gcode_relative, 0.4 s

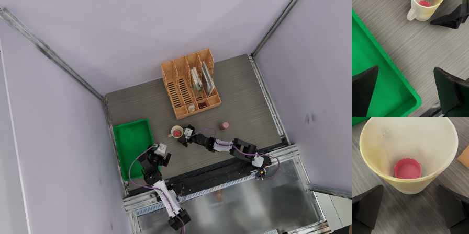R 340 121 31, 59 73 -34, 78 -62 0, 89. L 258 288 179, 58 -49 -65, -64 -77 1, 89. Camera 175 221 1534, 19 -6 -98, -30 -95 0

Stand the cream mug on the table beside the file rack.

T1 G91 G1 X5.5 Y8.0 Z-8.5 A1.0 B-0.6 C-0.1 S89.4
T2 G91 G1 X0.0 Y0.0 Z0.0 A0.0 B0.0 C0.0 S89.1
